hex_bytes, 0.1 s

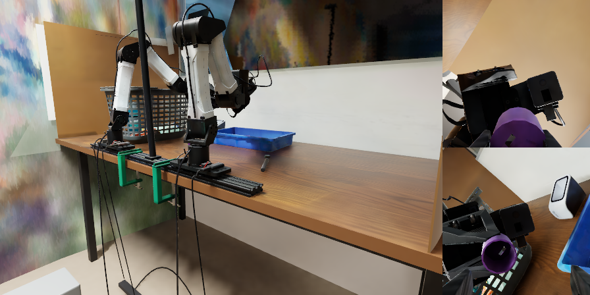R 39 12 1110, -18 -1 98, 65 75 13, 54. L -7 6 1171, 79 13 -60, 42 -83 37, 26. Camera 242, 0 20 98, 100 0 0

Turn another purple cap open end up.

7EC7F381883E82882D7327FF7FC7FC7FF807803CC9
